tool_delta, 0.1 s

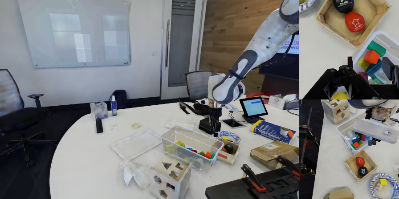R 389 503 805, 9 99 -8, -10 -7 -99, 54. Camera 662, 1 35 94, 100 -1 0

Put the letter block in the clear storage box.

R525471508494505505499
